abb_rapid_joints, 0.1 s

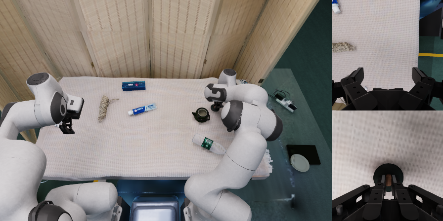R joints -31 41 20 -101 -20 139 31, 643 -402 43, 0 0 -100, -97 -23 0, 10. L joints 6 -39 12 -150 8 114 59, 332 371 325, 3 0 -100, -100 2 -3, 85. Camera -123 -46 1156, 54 -1 -84, 1 -100 2
T_ROB_R: MoveAbsJ [-31.4,41.4,19.6,-100.7,-19.9,138.9,30.8], vmax, fine, tool0;
T_ROB_R: g_MoveTo 10.0;
T_ROB_L: MoveAbsJ [6.4,-38.5,12.1,-150.3,7.8,113.9,59.5], vmax, fine, tool0;
T_ROB_L: g_MoveTo 85.0;

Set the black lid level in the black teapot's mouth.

T_ROB_R: MoveAbsJ [-33.4,34.5,22.3,-102.5,-17.2,133.4,29.4], vmax, fine, tool0;
T_ROB_R: g_MoveTo 0.0;
